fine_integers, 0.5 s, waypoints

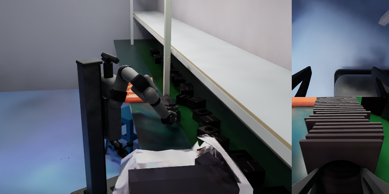R 336 -251 43, 48 81 -33, 86 -51 0, 55. L 278 216 -494, 53 0 -85, 0 -100 0, 89. Base. Camera -815 -1687 840, 52 78 -34, 83 -56 0
33649,-25123,4313,-18928,-10802,-13419,5491,27778,21639,-49351,30188,-56,8686,8897,0,0,0

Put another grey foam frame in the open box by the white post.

32204,-27094,7969,-19020,-10899,-13380,6337,27846,21656,-49333,30085,10,8886,8894,0,0,3
